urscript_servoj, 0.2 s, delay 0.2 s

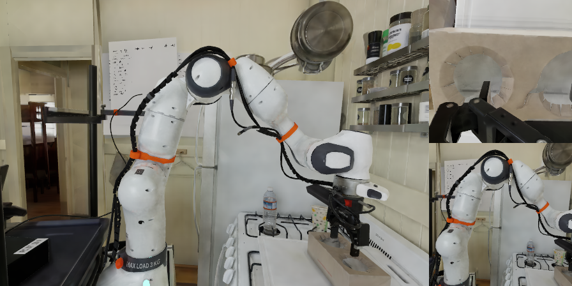R joints -4 15 -7 -117 3 131 -5, 577 -111 152, 0 0 -100, 16 99 0, 87. Camera 57 -615 502, 22 97 -9, 98 -21 4
servoj([-0.0756, 0.2604, -0.1206, -2.0465, 0.0524, 2.2946, -0.0834])
rq_move(0)

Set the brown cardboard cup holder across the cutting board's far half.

servoj([-0.0697, 0.2973, -0.1234, -2.0902, 0.0597, 2.3790, -0.0621])
rq_move(132)
